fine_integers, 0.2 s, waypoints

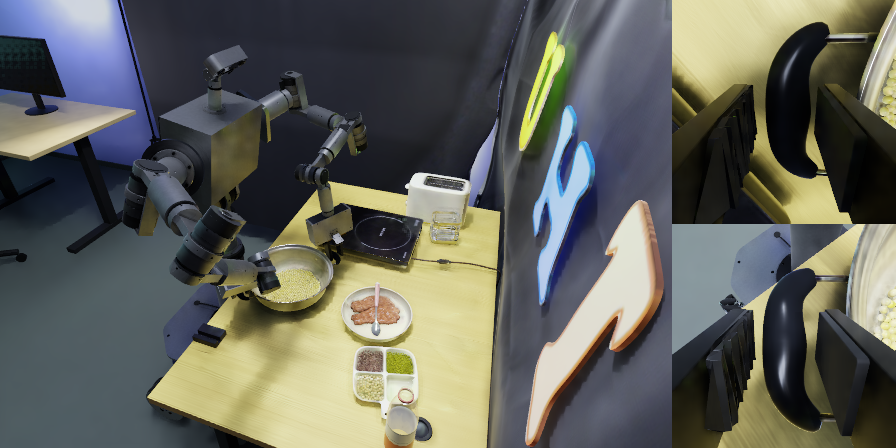R 128 -264 81, -49 32 -81, 62 78 -7, 33. L 336 1 83, 12 5 -99, -62 -78 -11, 31. Camera 705 -1009 939, -28 78 -56, 94 34 0
12790,-26417,8095,-8550,-23708,-1881,3294,33577,106,8280,-28774,10097,-1393,3134

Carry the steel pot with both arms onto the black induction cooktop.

12718,-26374,7942,-8580,-23710,-1867,3228,33588,108,7975,-28757,10151,-1416,2979
